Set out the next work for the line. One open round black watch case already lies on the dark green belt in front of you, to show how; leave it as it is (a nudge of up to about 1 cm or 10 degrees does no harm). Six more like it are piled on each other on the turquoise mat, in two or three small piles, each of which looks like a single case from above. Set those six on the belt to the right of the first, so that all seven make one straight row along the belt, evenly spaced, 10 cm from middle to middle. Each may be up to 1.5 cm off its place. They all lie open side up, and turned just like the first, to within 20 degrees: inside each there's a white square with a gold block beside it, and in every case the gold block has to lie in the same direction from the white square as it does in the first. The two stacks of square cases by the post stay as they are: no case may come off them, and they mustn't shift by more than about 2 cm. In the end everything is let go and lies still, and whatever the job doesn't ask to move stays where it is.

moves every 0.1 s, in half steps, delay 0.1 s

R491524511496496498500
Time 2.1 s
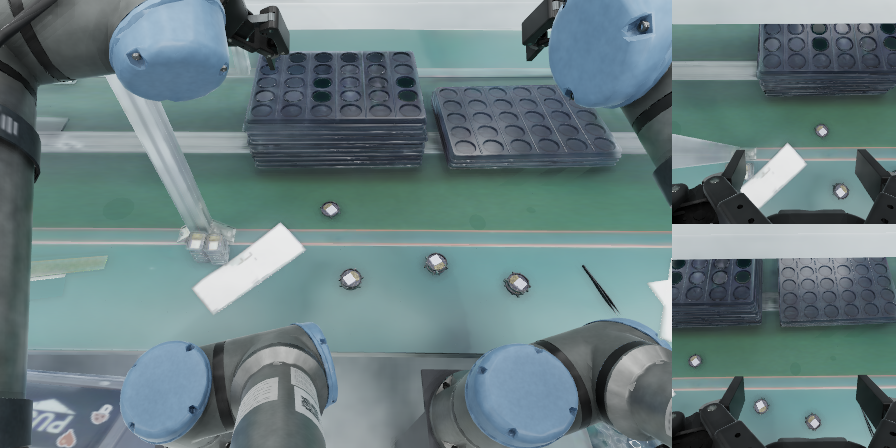C556 R575586375501587549600499499088 L467592378501589546600499500087

R465592536487486495500
R430688557475470491500
R405780553465454486500
R434702529475466491500
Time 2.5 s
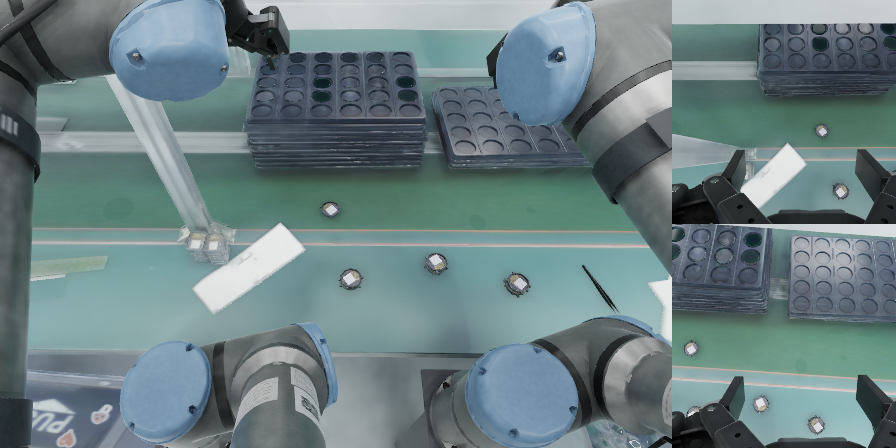C556 R567607382499592540599496511088 L467592378501589546600499500087

R438728498472462491500
R442756458466458490500
R451734456469462490500
R471704425471464492500
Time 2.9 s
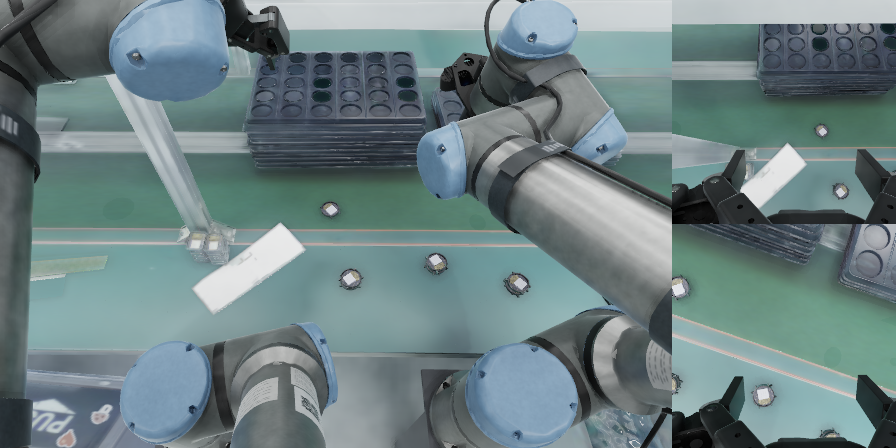C556 R555653380498598520593494537088 L467592378501589546600499500087

R488686405472466493500
R493718370465458492500
R502628408479474495500
R503554456490488498500
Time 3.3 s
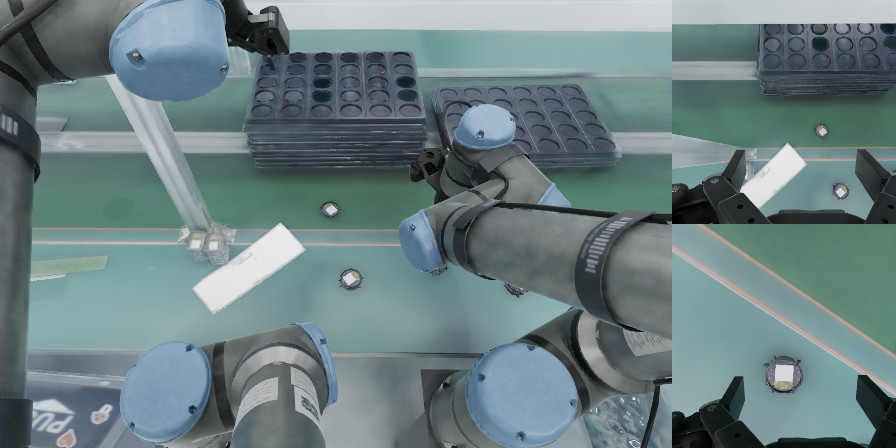C556 R553686363500600502582499557088 L467592378501589546600499500087

R500514489
hold
hold
hold
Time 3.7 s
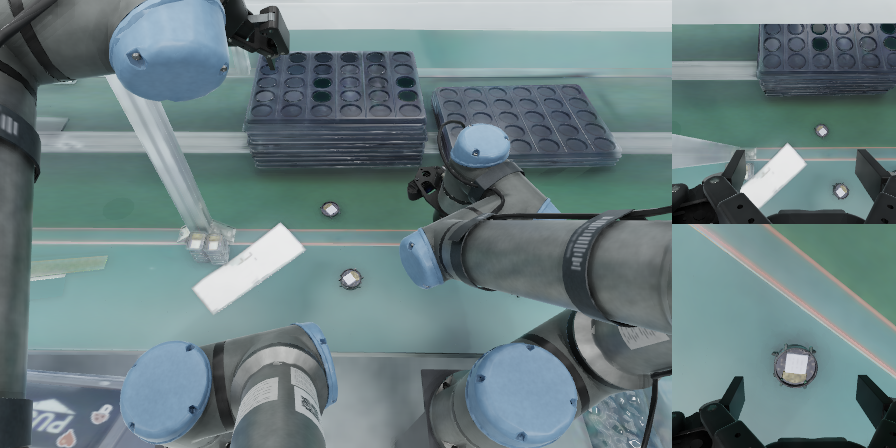C556 R553691359500600500581500559088 L467592378501589546600499500087

R500510500500500500472
R499518499500500500472
R500526497500500500474
R500524497500500500490
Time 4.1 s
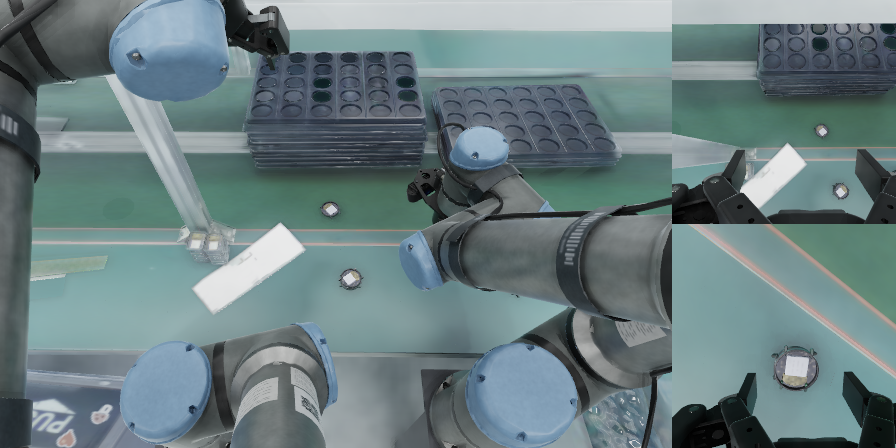C556 R553692359500600500581500559065 L467592378501589546600499500087

R500518497
R500516500
R500516500
R500518500
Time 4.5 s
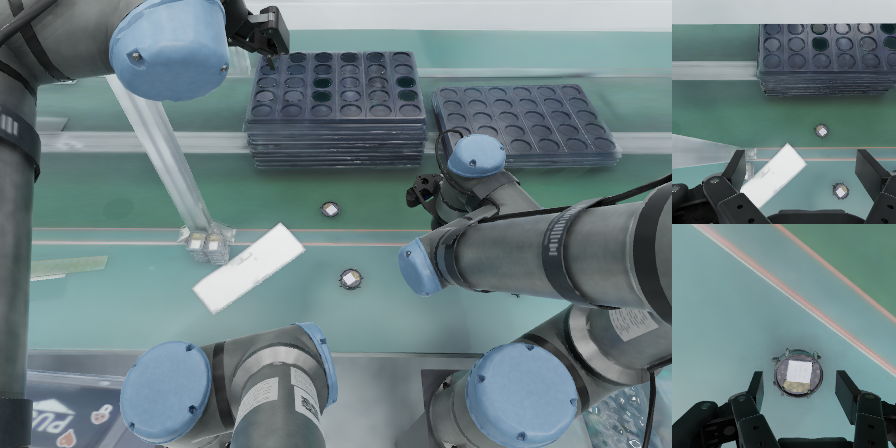C556 R553695359500600500581500559060 L467592378501589546600499500087

R500516500
R500514500
R500510500
R501506499
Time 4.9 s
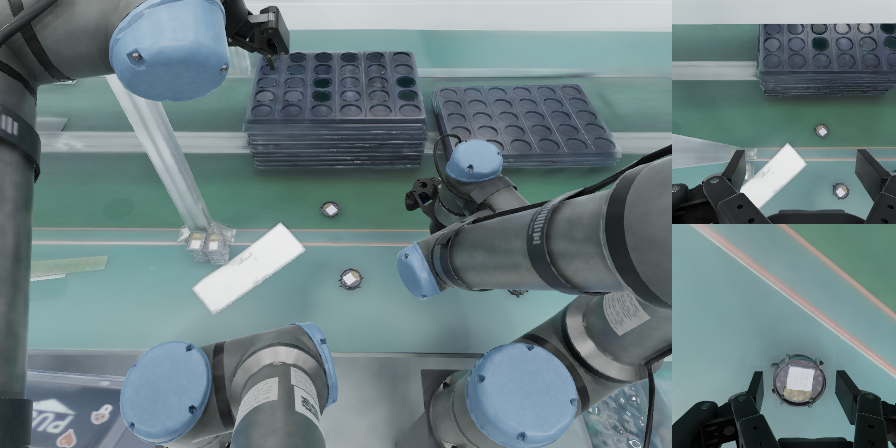C556 R553699359500600500581500559060 L467592378501589546600499500087

R500502500500500500465
R500500500500500500465
R500498500500500500466
R500498500500500500482
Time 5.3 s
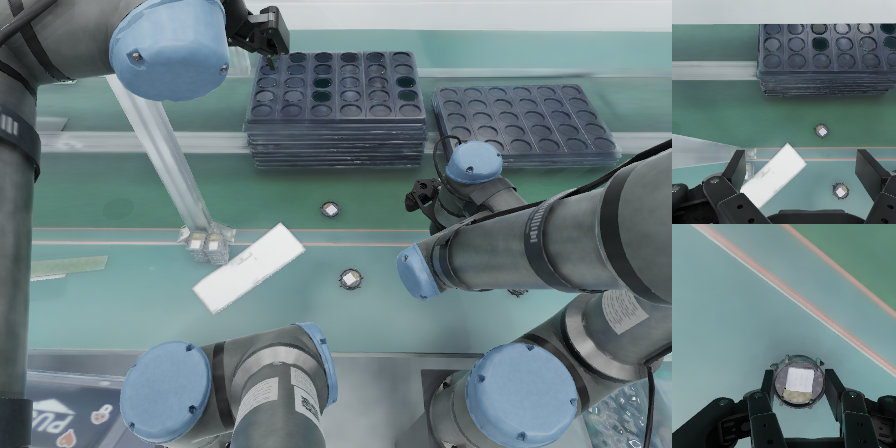C556 R553699359500600500581500559043 L467592378501589546600499500087

R500498500500500500483
R500496500500500500483
R500490500
R499484501
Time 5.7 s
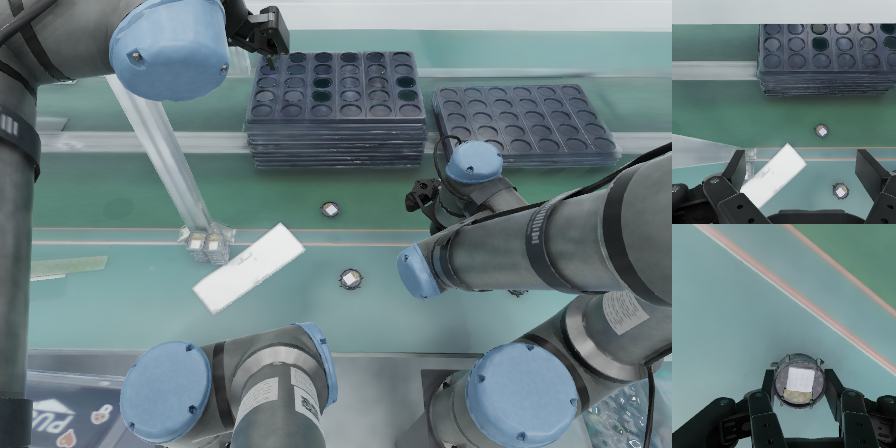C556 R553699359500600499581500559042 L467592378501589546600499500087

R499476501
R499470501
R499478501
R499488501
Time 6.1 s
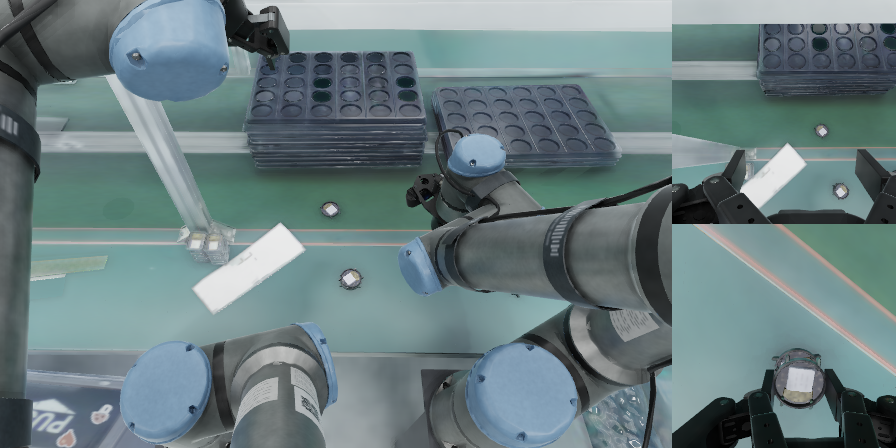C556 R553694359500600500581500559042 L467592378501589546600499500087

hold
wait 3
R501500501500502500490
R505498509500510500490
R512496519500520500490
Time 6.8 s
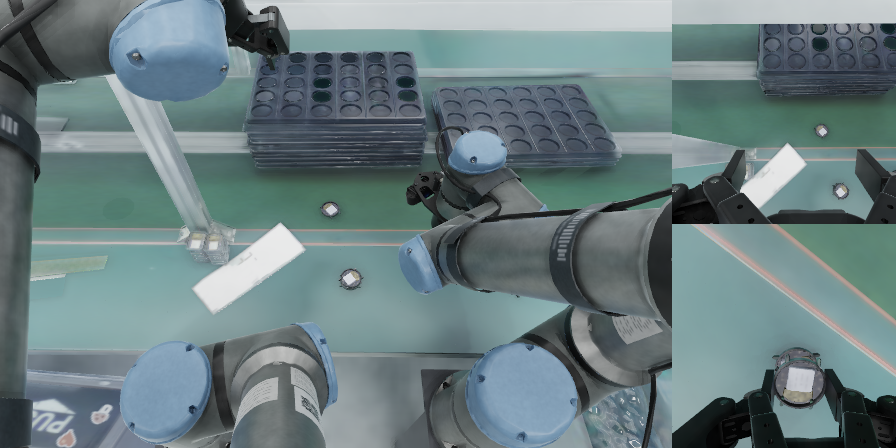C556 R553694359500600500581500559042 L467592378501589546600499500087

R519496529500532500490
R526496536500544500490
R534494545500554500490
R544492552500562500490
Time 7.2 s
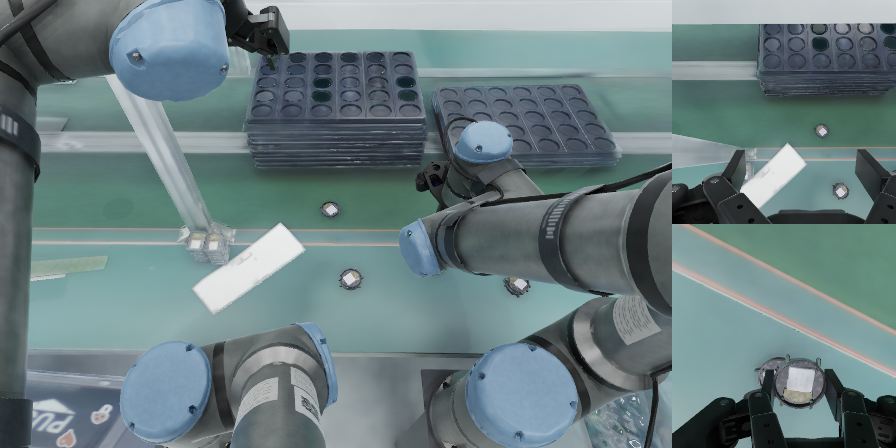C556 R557693365500600500592500540042 L467592378501589546600499500087

R553494557500568500490
R562494560500576500490
R571496565499582499490
R583496565499586499490
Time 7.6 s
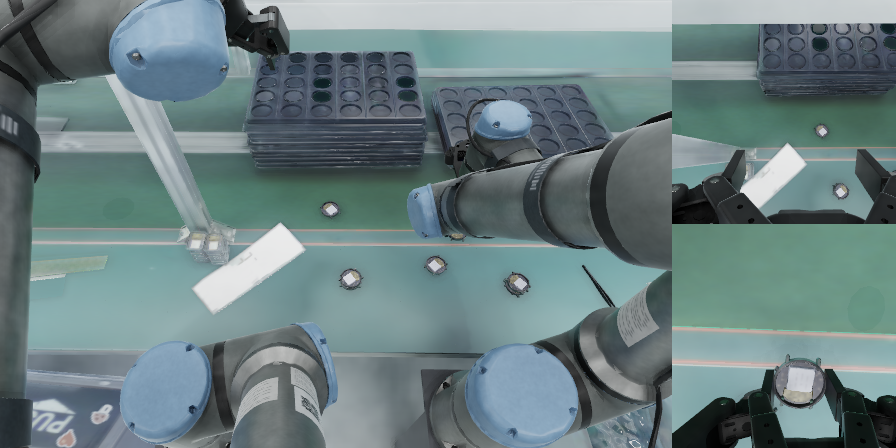C556 R566691375500600500600500498042 L467592378501589546600499500087

R594500563499590499490
R604500559500592500490
R613502556500594500490
R620504552500594500490
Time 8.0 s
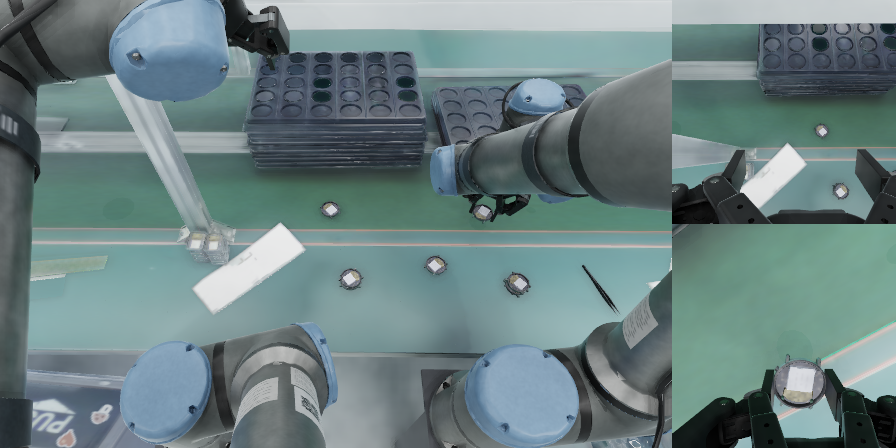C556 R583691387500600500583500445042 L467592378501589546600499500087

R626508544500594500490
R630510537500592500490
R632512527500590500490
R631512520500586500490
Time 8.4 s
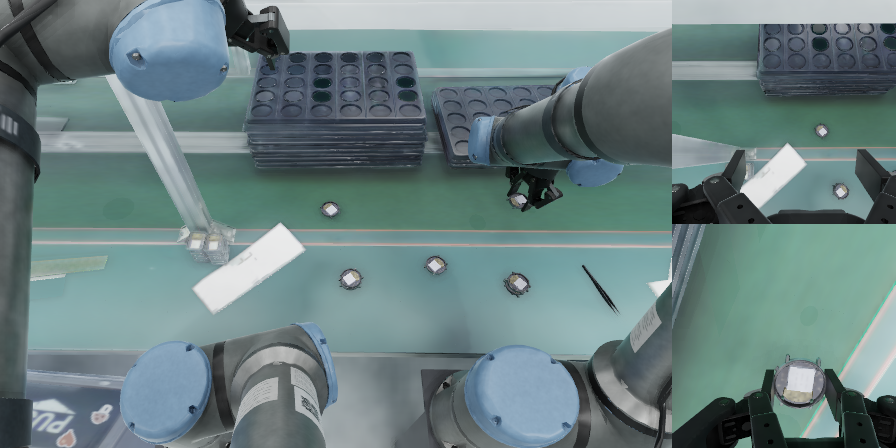C556 R605692395500600500539500408042 L467592378501589546600499500087

R630514510499582501490
R623514503499574501490
R613514498499568501490
R601514493500560500490
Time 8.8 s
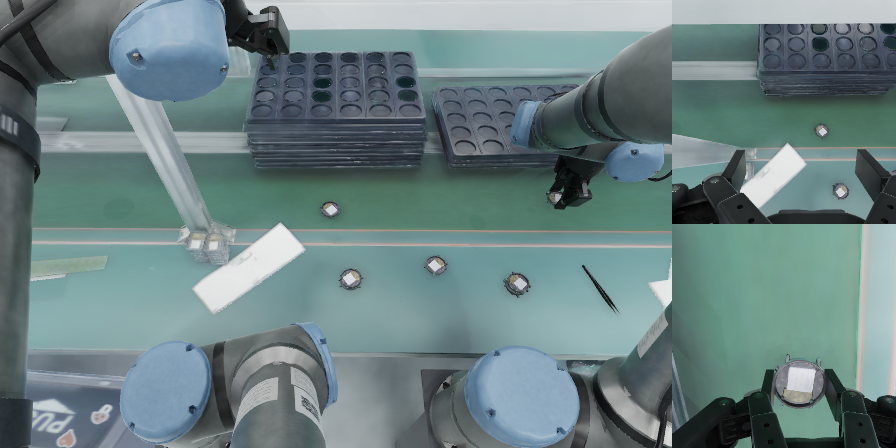C556 R628694397500600500490500401042 L467592378501589546600499500087

R588512492500552500490
R573512490500542500490
R553508492499530499490
R533508494499518499490
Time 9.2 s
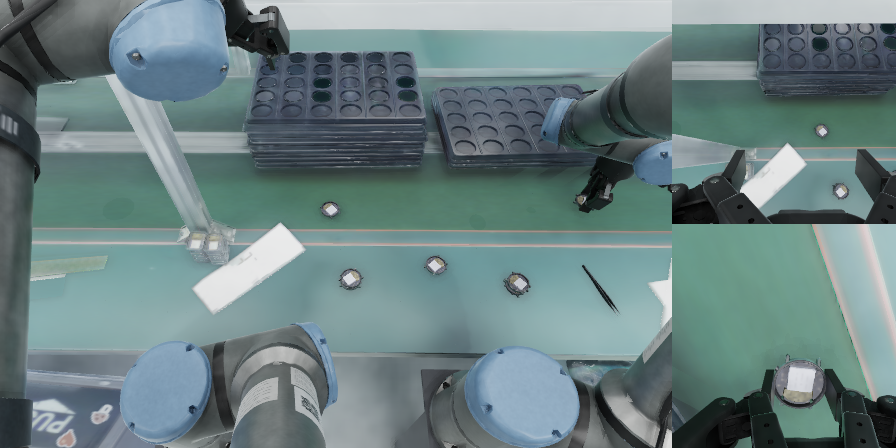C556 R643695396500600500460500409042 L467592378501589546600499500087

R514504495500508500490
R506504497
hold
hold
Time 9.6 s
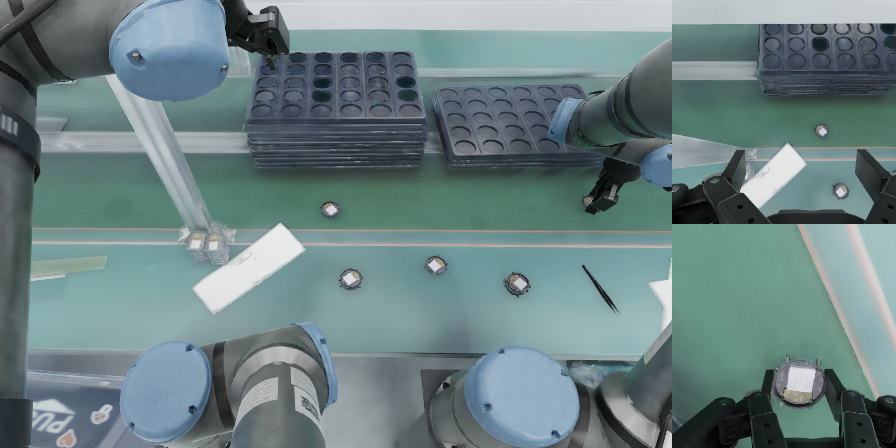C556 R646696395500600500454500411042 L467592378501589546600499500087

hold
L505508506499502499500
L525528523494508500500
L555562547489518500500
L591602565482528501500
L628638569479534501500
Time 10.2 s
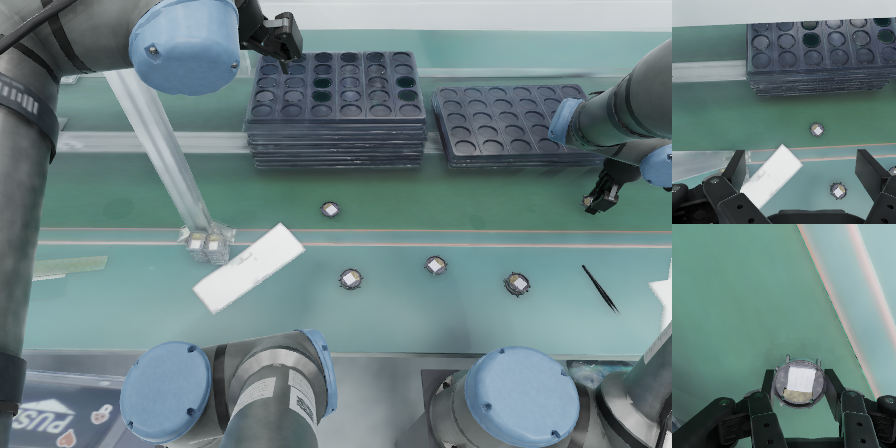C556 R646696395500600500454500411042 L473598383505591542600498493087

L664672558474540502500
L694700532473544506500
L714724497470546509500
L642650485480530508500
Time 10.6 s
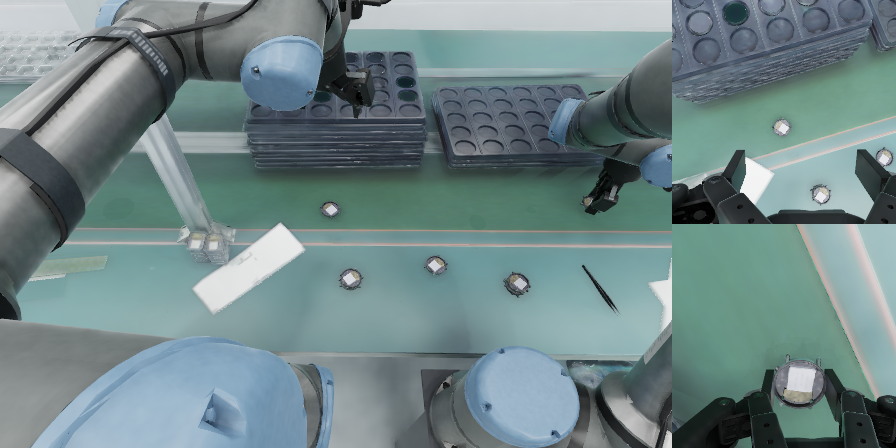C556 R646696395500600500454500411042 L503629392511596525595497468087

L640658459481530509500
L645674430483534511500
L632658434484530509500
L609648417485528511500
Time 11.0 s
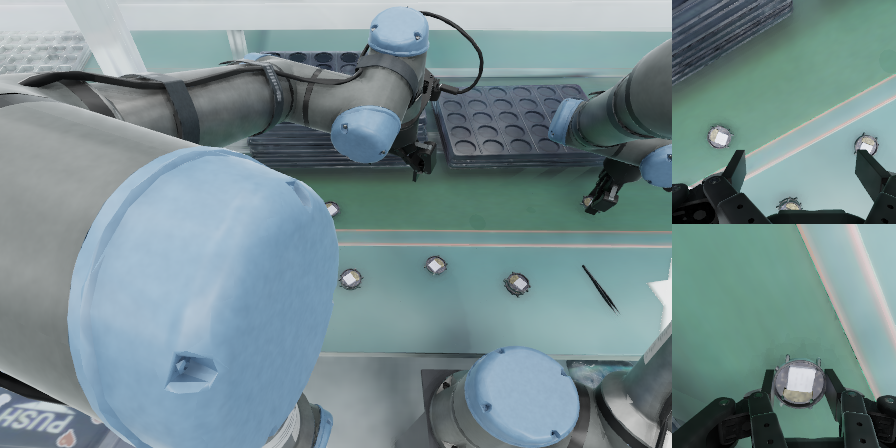C556 R646696395500600500454500411042 L531660384509599511586498449087

L597646404488526514500
L616684369485534516500
L580642389490526512500
L543590426493516507500
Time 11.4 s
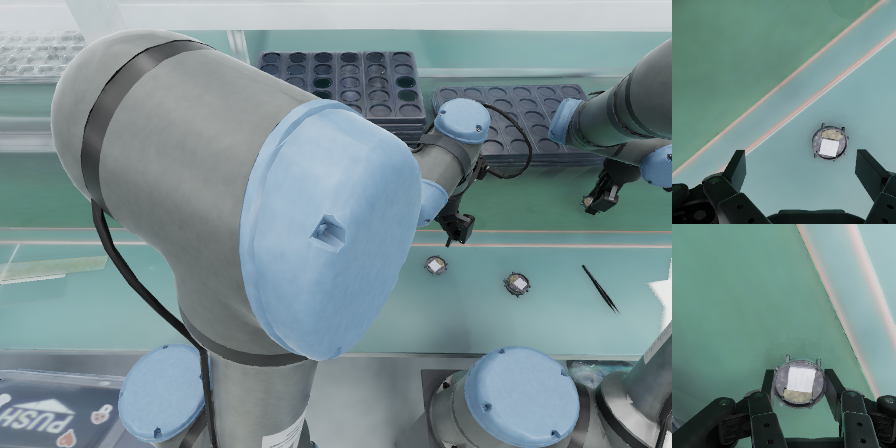C556 R646696395500600500454500411042 L549687366502600502576500435087

L517540465497508503500
L502510490
hold
hold
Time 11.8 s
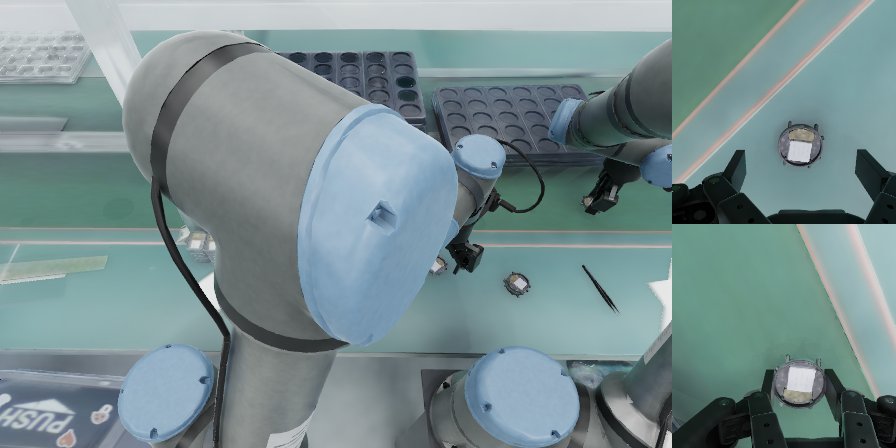C556 R646696395500600500454500411042 L553695359500600500573500431087

hold
L501510499500504500472
L503518497500510500472
L502518496499510501473
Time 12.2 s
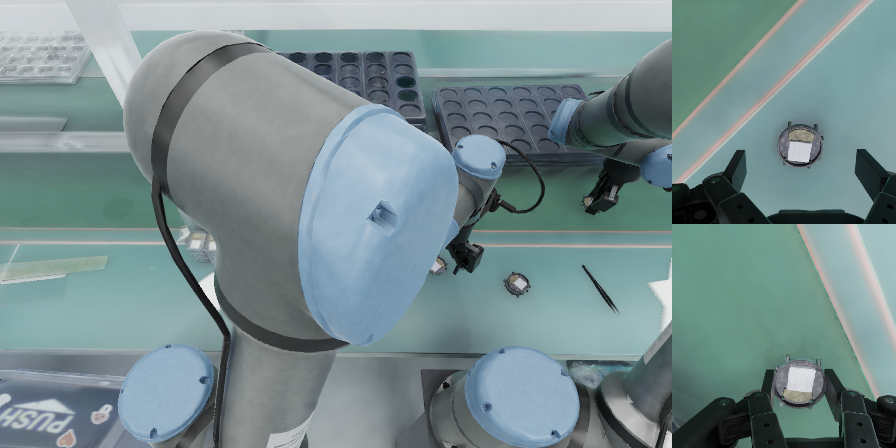C556 R646696395500600500454500411042 L553696359500600500572500430079

L500516497499508501488
L499516499500508500500
L501518501500510500500
L499516499500512500500
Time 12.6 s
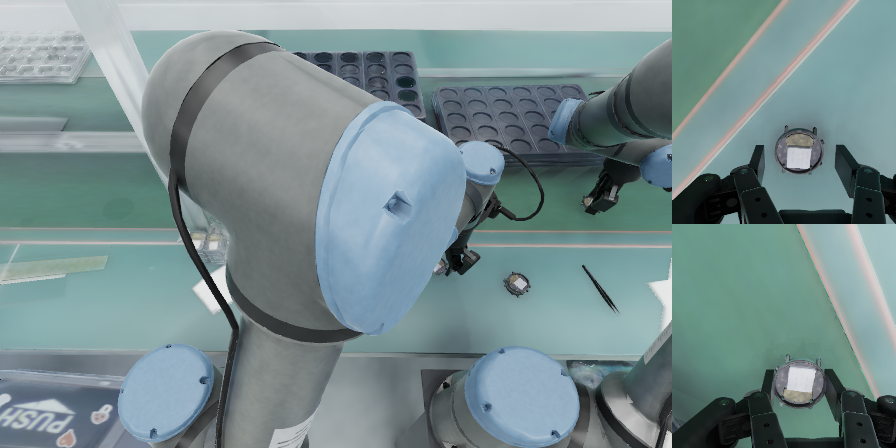C556 R646696395500600500454500411042 L553699359500600500567500426059

L500514500500512500500
L500510500500508500500
L500508500
L500504500500500500465
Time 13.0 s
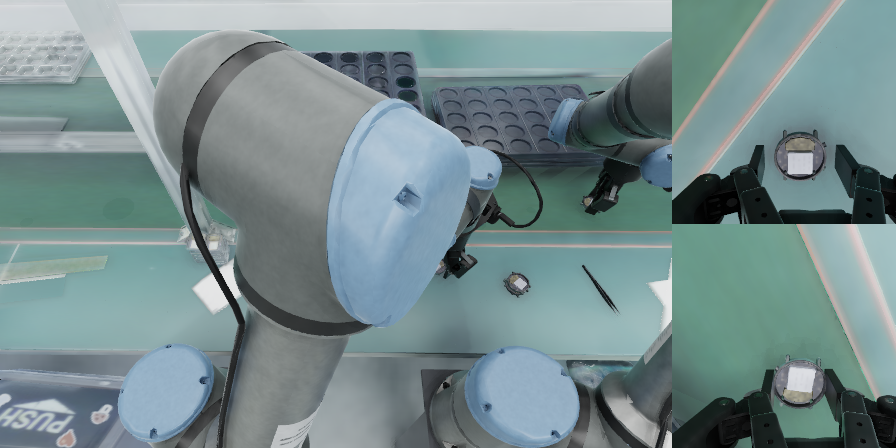C556 R646696395500600500454500411042 L553701359500600500563500422059

L500502500500500500465
L500500500500500500466
L499500499499500501481
L500498500500500500482
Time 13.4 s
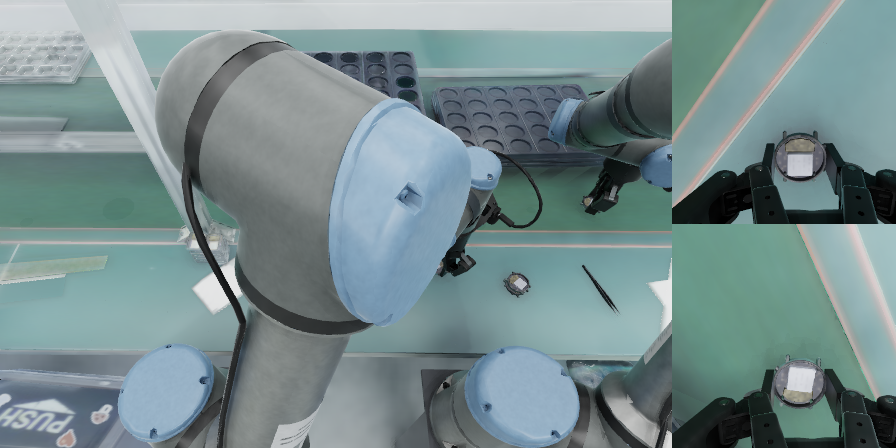C556 R646696395500600500454500411042 L553701359500600500563500422042

L500496500500500500482
L501490501500500500482
L500484500
L501472501
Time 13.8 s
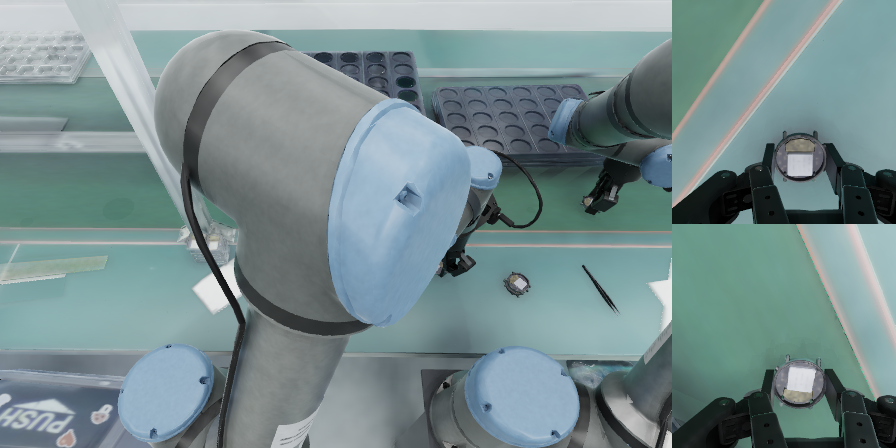C556 R646696395500600500454500411042 L553701358500600499563500422042

L501466501
L503474503
L501488501
hold
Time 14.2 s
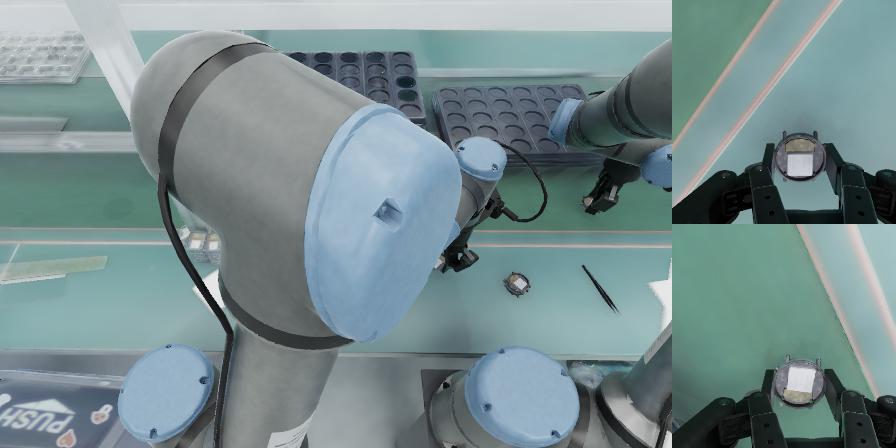C556 R646696395500600500454500411042 L553696359500600499563500422042

hold
L504498507501488499490
L507498513501476499490
L511498523500466500490
L512500527500466500490
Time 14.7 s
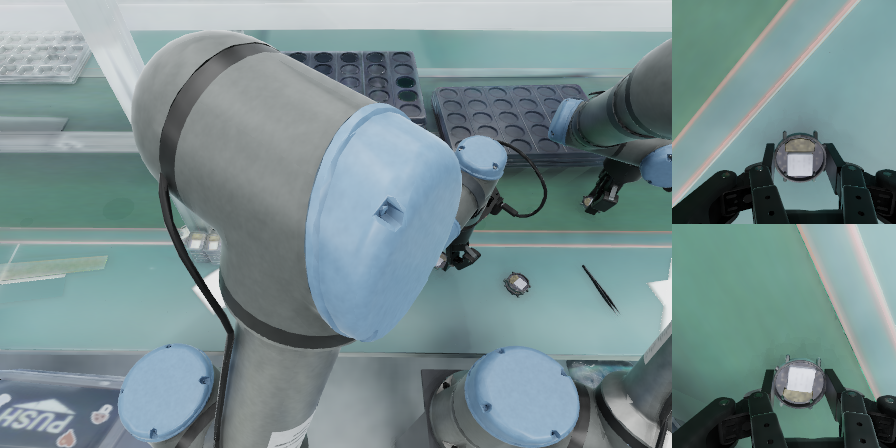C556 R646696395500600500454500411042 L554696360500600500569500428042

L513500532500466500490
L513500529500468500490
L513500532500466500490
L513500529500466500490
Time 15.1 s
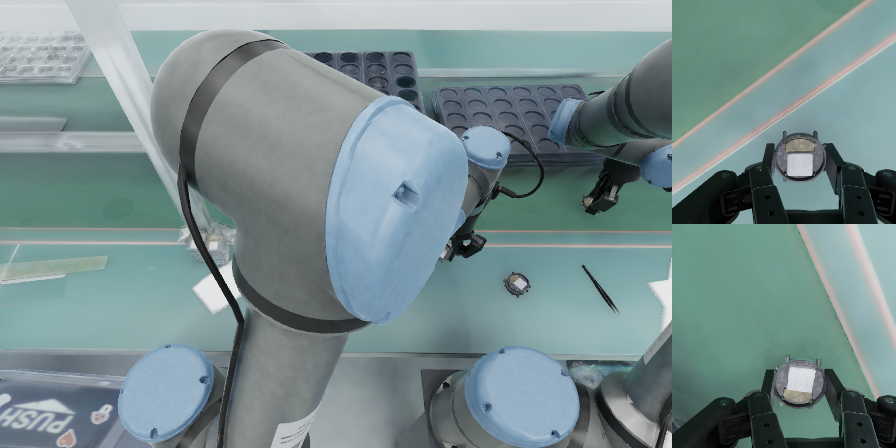C556 R646696395500600500454500411042 L556696365500600500583500444042

L512500530500466500490
L512500530500468500490
L512500530500466500490
L512500530500466500490
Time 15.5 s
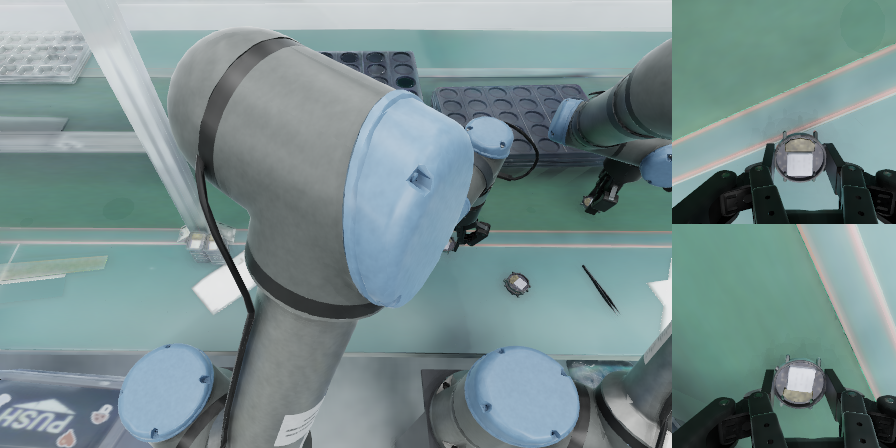C556 R646696395500600500454500411042 L559696370500600500593500462042

L513500529499466501490
L512502530499466501490
L513502529500466500490
L512502530500466500490
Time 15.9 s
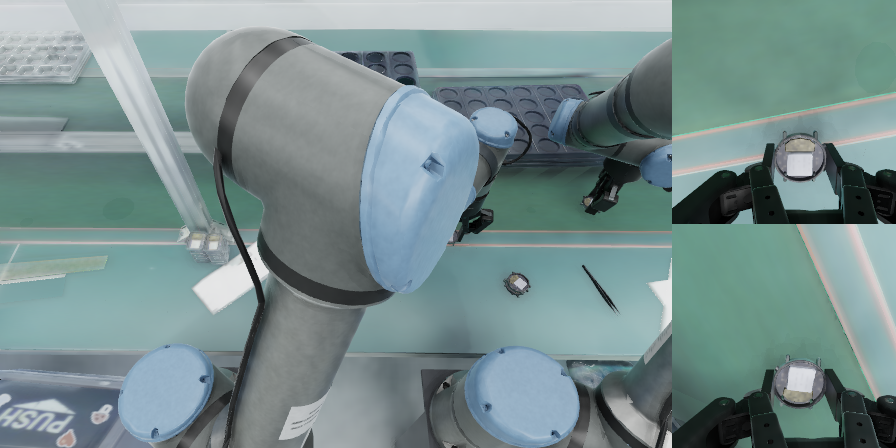C556 R646696395500600500454500411042 L561696375500600500598500483042

L512500530500466500490
L512500530500466500490
L512500530500466500490
L513500529500468500490
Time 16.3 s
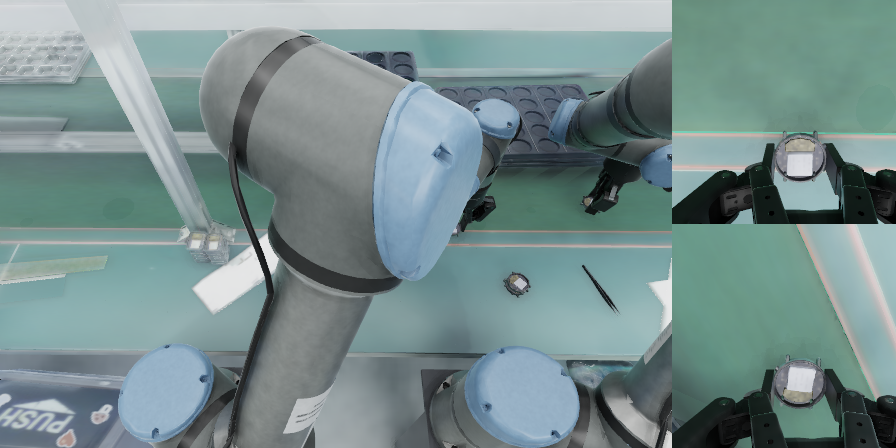C556 R646696395500600500454500411042 L563696380500600500600500504042

L512500530500466500490
L513502529500466500490
L512502530500466500490
L512502530500466500490
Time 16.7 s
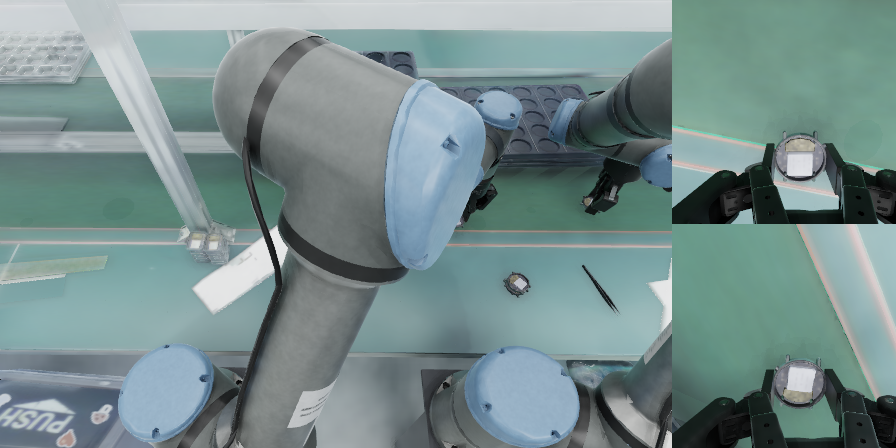C556 R646696395500600500454500411042 L566696385500600500597500524042

L512500530500466500490
L512500530500466500490
L512502530500466500490
L510504529500468500490
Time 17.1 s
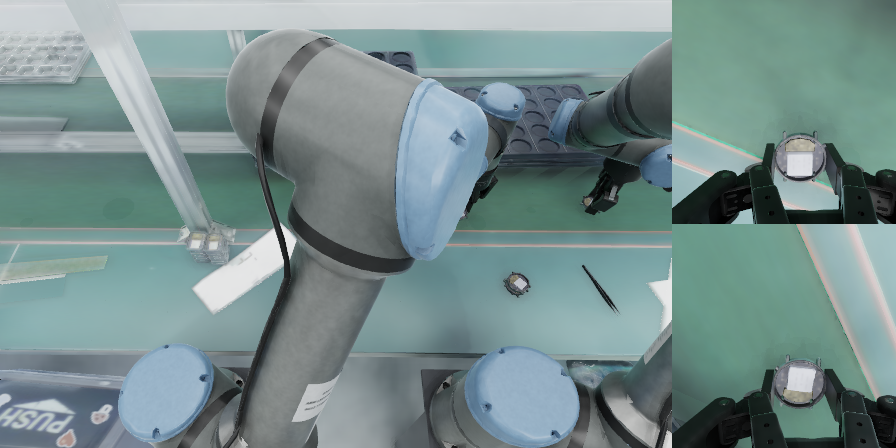C556 R646696395500600500454500411042 L568696390500600500590500544042

L508502520499478501490
R500506500500514500490 L507506516499480501490
R500514500500526500490 L505510517500478500490
R500516500500530500490 L505512517500478500490
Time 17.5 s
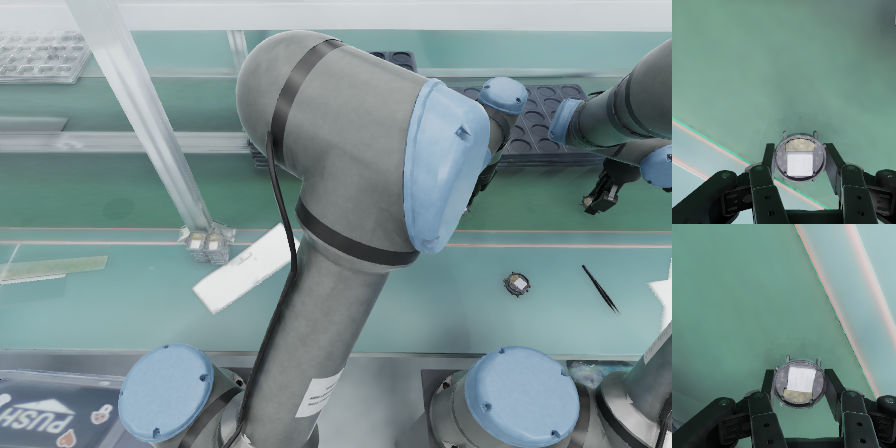C556 R646696395500600500451500413042 L570696394500600500582500557042

R500516500500526500490 L504512513500488500490
R500514500500524500490 L504516507
R500514500500526500490 L503520506
R500510500500520500490 L503514506
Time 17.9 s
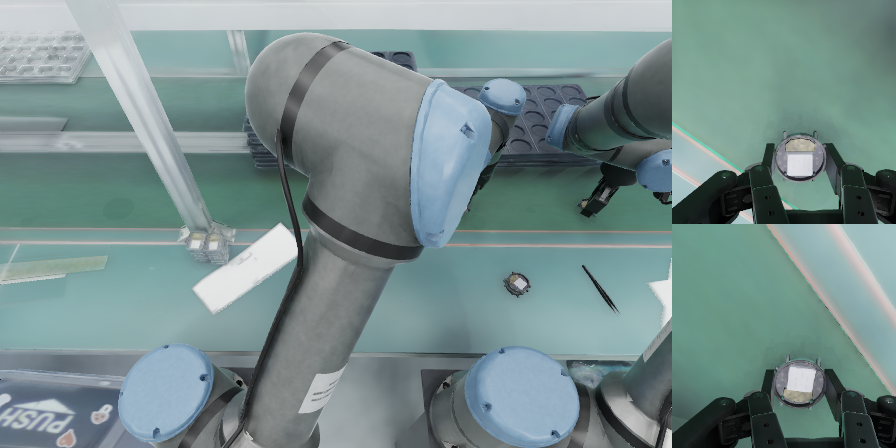C556 R646699395500600500436500423042 L571699396500600500578500563042

R500510500500510500490 L500510503
R500510500 L500510503
R500508500499500499518 L499510501500500500517
R500504500500500500518 L499508501500500500517
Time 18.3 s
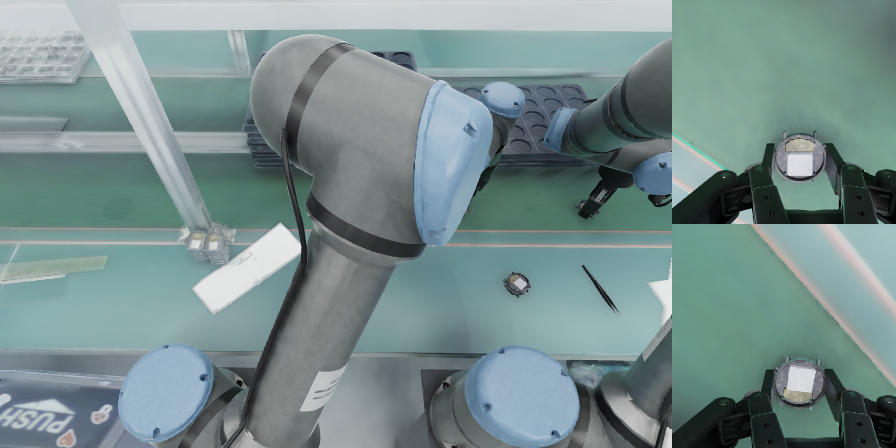C556 R646701395500600500432500427042 L571701396500600500578500563042

R500502500500500500518 L499502501500500500517
R497500500500500500509 L499500501500500500511
R499492499 L497492500
R499482501 L497484500
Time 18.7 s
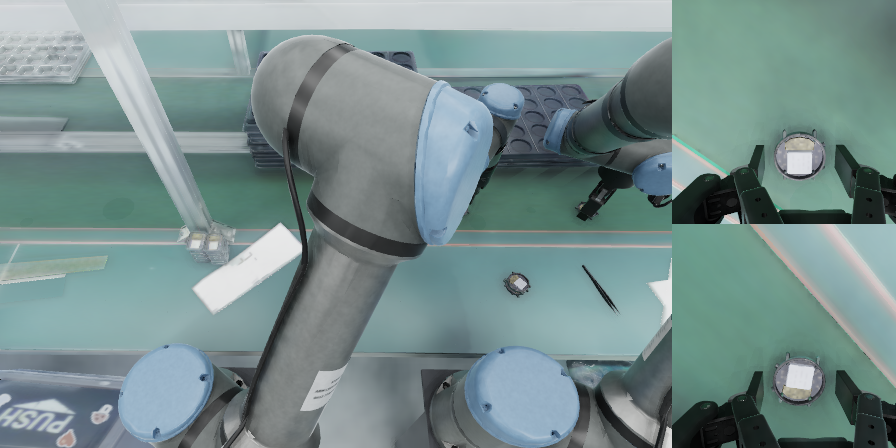C556 R646701395500600500431500427060 L571701396500600500578500563059

R500472500 L499474501
R500466503 L500466503
R500474503 L501474504
R501486504 L500484503
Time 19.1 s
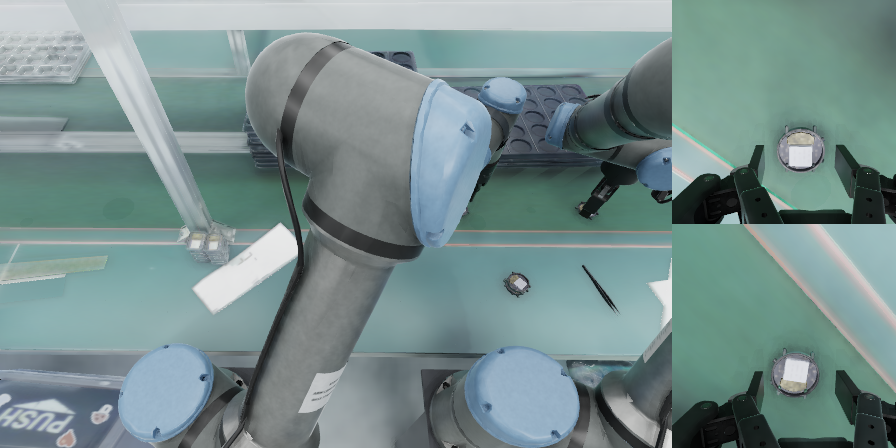C556 R646697395500600500431500427060 L571697396500600499578501563059

R500496503 L501496501
R500496503 L501496501
R500496503
R501496501
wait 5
L496500498
L485496495500506500500
L468492489500514500500
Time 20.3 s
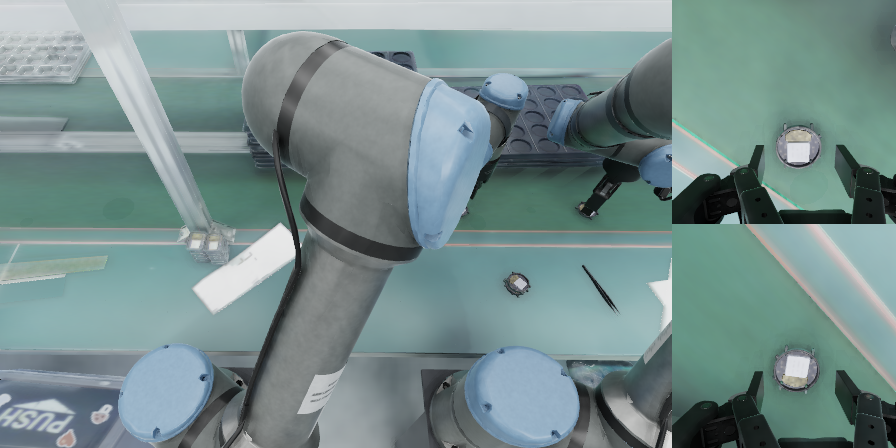C556 R646696395500600500431500427060 L571696396500600500578500562059

L450490481500522500500
L436488475500528500500
L423486468500532500500
L412484462500538500500
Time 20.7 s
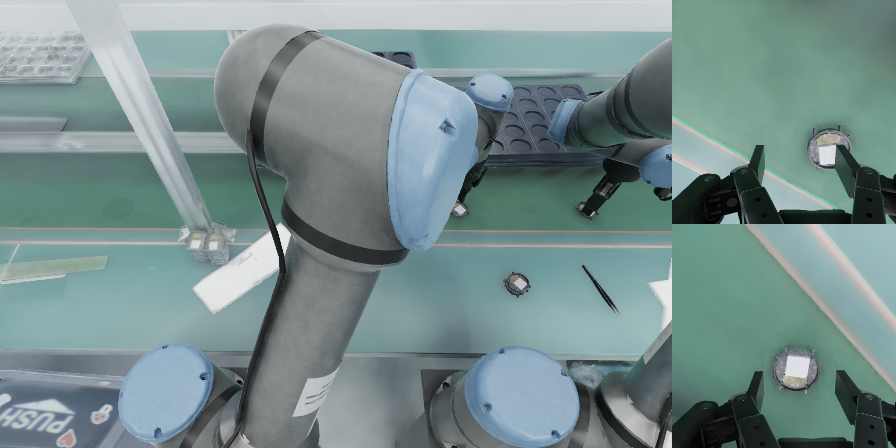C556 R646696395500600500431500427060 L562694393500600500586500551059

L404484450500540500500
L397486443500544500500
L396488436500546500500
L396492430500548500500
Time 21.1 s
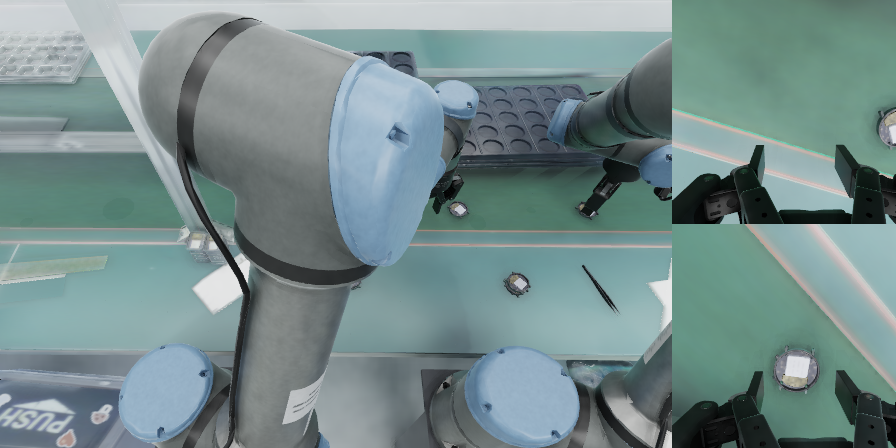C556 R646696395500600500431500427060 L545691384500600500596500528059

L398496423500550500500
L404500420500548500500
L408502419500546500500
L414506419500544500500
